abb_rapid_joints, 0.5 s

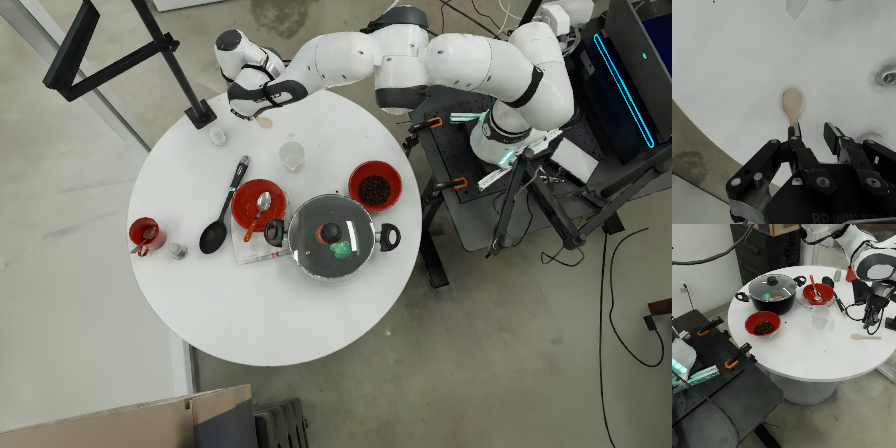R joints -11 65 -25 -71 33 128 13, 645 -343 68, -1 6 -100, 84 54 2, 35. Camera 626 450 1430, -8 -26 -96, -95 31 0
MoveAbsJ [-10.8,65.0,-25.5,-71.4,32.9,128.2,13.2], vmax, fine, tool0;
g_MoveTo 34.8;

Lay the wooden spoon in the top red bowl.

MoveAbsJ [-13.0,69.5,-25.6,-65.5,30.9,129.1,8.8], vmax, fine, tool0;
g_MoveTo 34.5;
